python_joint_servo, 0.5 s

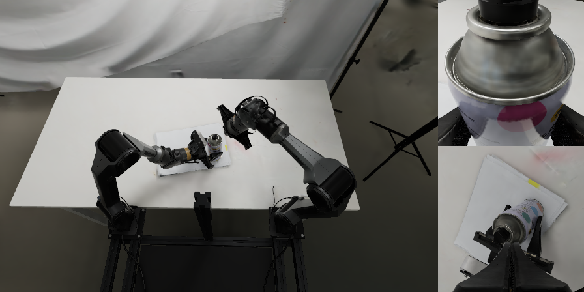R joints 45 81 -73 -1 64 91, 252 -82 238, 30 25 -92, -70 -59 -39, 0. L joints -41 110 -35 24 -48 -11, 275 -39 75, 44 -80 -41, -87 -49 1, 60. Camera -177 -47 928, 47 -1 -88, 1 -100 1
right.servo_j([0.783, 1.420, -1.282, -0.013, 1.123, 1.586])
right.gripper.move(0.000)
left.servo_j([-0.720, 1.928, -0.617, 0.419, -0.832, -0.192])
left.gripper.move(0.060)

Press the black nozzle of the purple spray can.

right.servo_j([0.633, 1.047, -0.983, -0.021, 0.907, 1.585])
left.servo_j([-0.724, 1.897, -0.628, 0.428, -0.796, -0.204])
left.gripper.move(0.020)
